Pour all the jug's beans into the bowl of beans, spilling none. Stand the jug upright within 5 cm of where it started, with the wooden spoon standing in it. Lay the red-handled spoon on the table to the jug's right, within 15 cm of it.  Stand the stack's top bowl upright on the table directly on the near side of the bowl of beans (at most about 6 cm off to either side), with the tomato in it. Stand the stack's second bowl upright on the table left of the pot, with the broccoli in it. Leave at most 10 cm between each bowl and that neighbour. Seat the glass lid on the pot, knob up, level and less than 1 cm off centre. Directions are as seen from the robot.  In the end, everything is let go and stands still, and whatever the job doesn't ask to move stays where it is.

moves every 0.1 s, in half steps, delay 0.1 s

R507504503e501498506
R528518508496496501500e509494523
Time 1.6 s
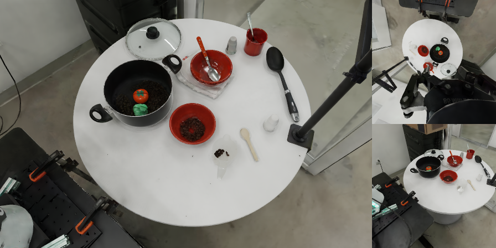C563 R427581364529596504417523551088e371509248

R563538515495492503500e522488548
R605562523491488504500e539482578
R649590526487484507500e563480605
R685618522486480511500e592482626
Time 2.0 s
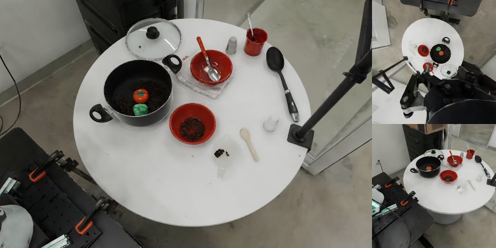C563 R437588365527596502415523547088e375507255

R710644515487476515500e625488635
R727664499490472519500e659500634
R666620502493478514500e630504595
R671634486497476517500e650518581
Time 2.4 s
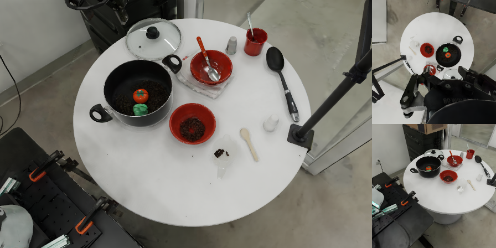C563 R467611363519598498409518536088e390506270

R679648466502474518500e670534560
R704676432508472519500e697554540
R660640444507478515500e659546526
R664660424514480516500e682566498
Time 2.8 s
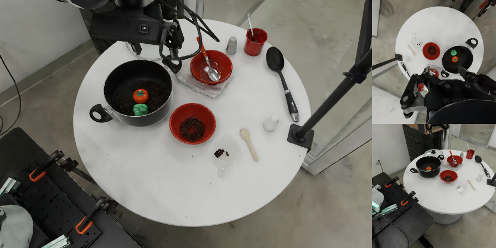C563 R491632354510599501404510527088e412510277

R657670412521478514500e688582469
R655684392527478511500e693602439
R646690377530482508500e688618411
R627684377534484505500e669628391
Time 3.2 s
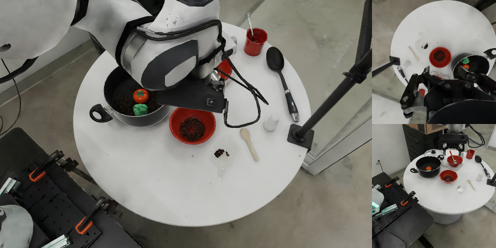C563 R512658335503599510402501519088e437522272

R605664390535488501500e640630380
R585638408534490495500e608622381
R568610426529494492500e578608394
R552578448525496491500e551586414
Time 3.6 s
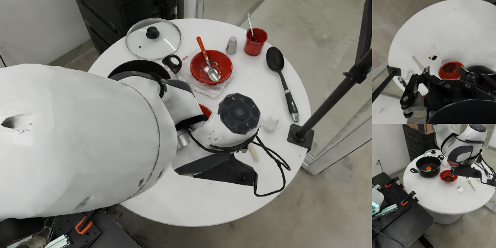C563 R525684314501596526401497515088e455539256

R539548473519496492500e532560440
R527520494511496494500e515534466
R520500508507496494500
R515490511503496495500
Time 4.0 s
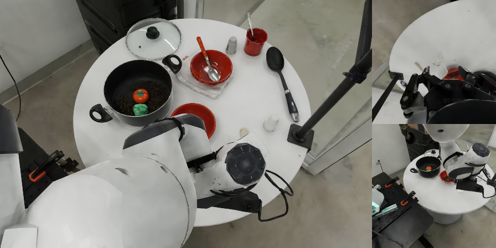C563 R527689311502595531401498515088e460545249

R512488508503496495500
R511492502
R510494498
R507496496
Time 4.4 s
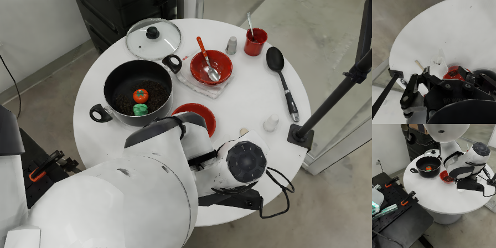C563 R528688312503595532401499513088e460546248

R506498499
hold
hold
hold
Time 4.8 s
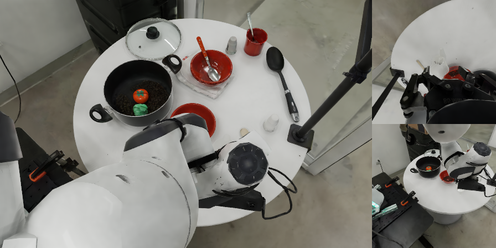C563 R529688312504594533401499513088e460546248

hold
hold
hold
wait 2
R498524498500508500466
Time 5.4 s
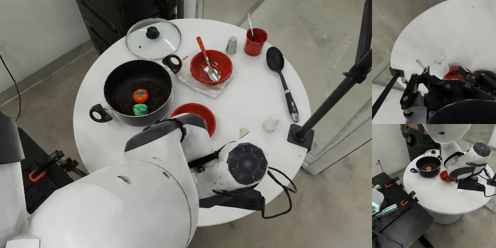C563 R529688312504594533401499513088e460547248

R495550497500514500466
R493568495498518500469
R491578496498520500479
R494566499496516501488
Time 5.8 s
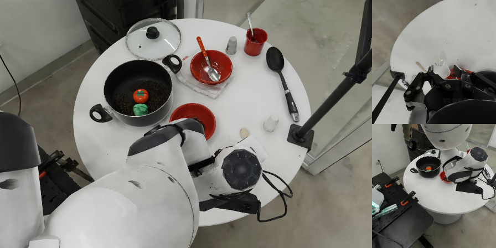C563 R528695312506594534402500518057e462550248

R500554502496512501500
R506532501496508501500
R508516498496506501500
R507506496496506501460
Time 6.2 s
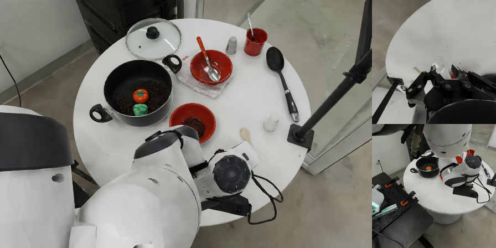C563 R527702313507594534402500521053e465555250

R505502495496504501460
R503500495496504501460
R501502496496504501460
R501502496496504501468
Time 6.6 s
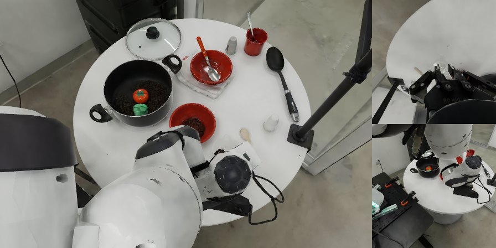C563 R528702312507594533402500522028e465555251

R499500496496502501473
R499500496498502500473
R499500496498502500473
R499500496
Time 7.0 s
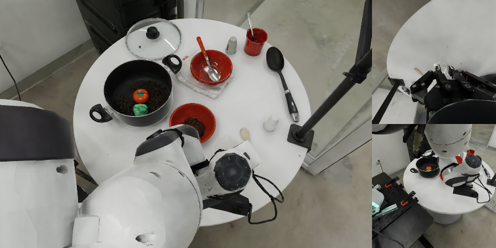C563 R528702313507594532403500523027e465555252

R499500496
R499500496
R499500496
R499500496
R499500496
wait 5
R509478496490486502490
R519458494480470502490
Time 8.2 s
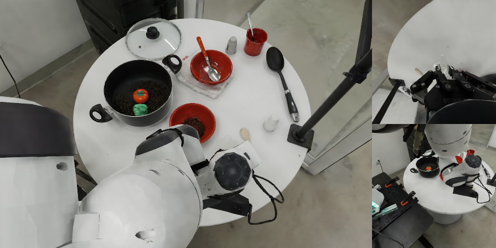C563 R528702312507595531403500523027e464553253

R529430502464446502490
R540406514449426501490
R537398531440414494490
R533400542435408491490
